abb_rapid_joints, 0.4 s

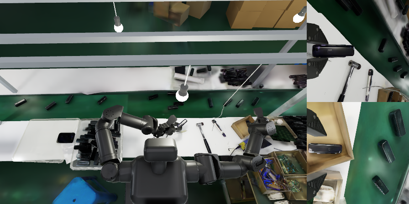R joints -6 -63 -19 -63 4 42 54, 410 -807 98, 44 -24 -87, 9 -95 31, 76. L joints 83 160 64 -117 110 9 41, 373 -181 142, 41 -59 -69, -82 -58 1, 28. Camera -140 30 1341, 52 -1 -85, -2 -100 0
T_ROB_R: MoveAbsJ [-6.3,-62.6,-19.5,-62.7,4.1,42.4,54.3], vmax, fine, tool0;
T_ROB_R: g_MoveTo 76.1;
T_ROB_L: MoveAbsJ [83.0,160.1,64.1,-117.5,109.8,8.8,40.7], vmax, fine, tool0;
T_ROB_L: g_MoveTo 27.9;

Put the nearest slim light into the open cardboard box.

T_ROB_R: g_MoveTo 75.6;
T_ROB_L: MoveAbsJ [67.2,158.2,54.0,-128.6,98.7,12.9,26.9], vmax, fine, tool0;
T_ROB_L: g_MoveTo 14.9;
